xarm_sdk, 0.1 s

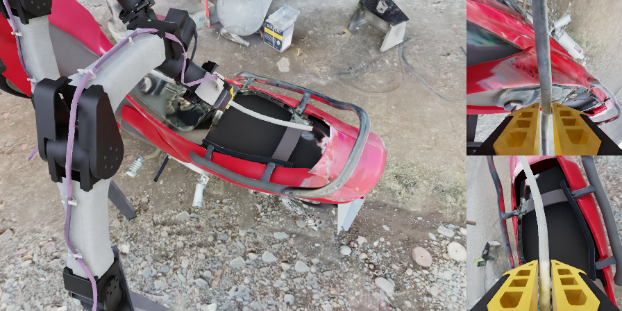R 405 29 766, 64 -34 -69, -77 -35 -53, 11. L 334 402 739, 34 -36 -87, 84 -30 45, 11. Camera 202 -413 1292, 24 48 -85, 90 -45 0
right.set_servo_cartesian([404.8, 29.4, 766.4, -142.5, -28.8, -85.8])
right.set_gripper_position(98)
left.set_servo_cartesian([334.3, 402.2, 738.5, 152.6, 11.3, 64.3])
left.set_gripper_position(96)

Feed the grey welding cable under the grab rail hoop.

right.set_servo_cartesian([405.3, 29.7, 766.9, -142.2, -28.3, -85.9])
right.set_gripper_position(0)
left.set_servo_cartesian([334.1, 402.1, 738.8, 152.5, 11.3, 64.2])
left.set_gripper_position(0)
